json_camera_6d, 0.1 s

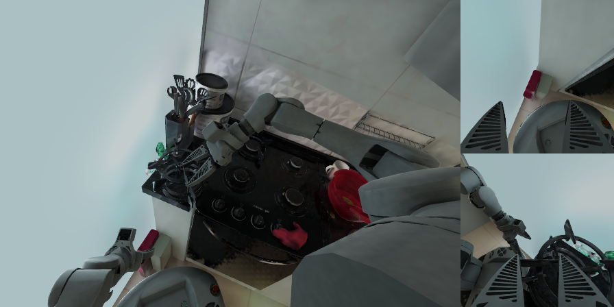R -145 70 627, -77 60 22, -39 -72 58, 72. L -368 380 723, -22 31 92, 97 12 19, 119. Base. Head -26 48. Camera 662, 22 -68 -70
{"right": {"position": [-0.145, 0.070, 0.627], "rotation": [-0.502, -0.360, -0.787, -0.393, -0.715, 0.578], "gripper": 0.072}, "left": {"position": [-0.368, 0.380, 0.723], "rotation": [0.049, -0.943, 0.328, 0.974, 0.118, 0.194], "gripper": 0.119}, "base": [0.000, 0.000, 0.000], "head": [-0.450, 0.841]}

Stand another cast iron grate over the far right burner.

{"right": {"position": [-0.144, 0.065, 0.626], "rotation": [-0.501, -0.359, -0.788, -0.389, -0.720, 0.575], "gripper": 0.055}, "left": {"position": [-0.368, 0.380, 0.723], "rotation": [0.048, -0.943, 0.329, 0.974, 0.117, 0.193], "gripper": 0.119}, "base": [0.000, 0.000, 0.000], "head": [-0.450, 0.839]}
